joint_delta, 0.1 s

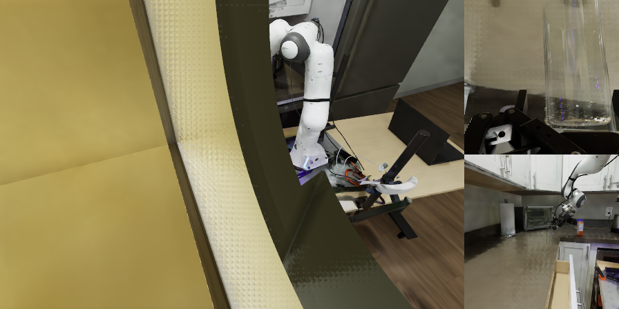R joints -28 10 -21 -130 66 120 -130, 472 -286 304, 60 45 -67, -60 80 -1, 88. Camera 581 812 1088, -15 -69 -71, -98 21 0

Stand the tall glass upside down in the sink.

R564428512469295632722500
